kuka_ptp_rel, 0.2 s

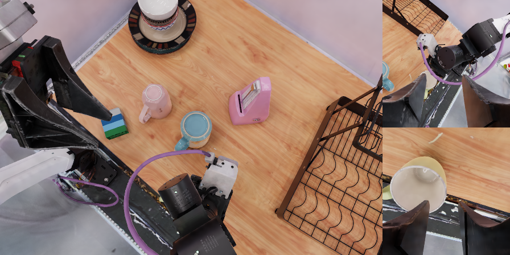R joints 70 87 75 -63 16 48, 123 -37 142, 35 11 -93, 35 -94 2, 36. L joints 3 49 92 -64 63 -8, 116 157 441, 46 -87 -17, -74 -49 46, 47. Camera 132 2 763, 19 17 -97, 65 -76 0

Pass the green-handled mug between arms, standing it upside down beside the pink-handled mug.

R: GRIP(36.5)
L: PTP_REL {A1 -4.42, A2 1.93, A3 1.06, A4 1.23, A5 -1.25, A6 -8.40}
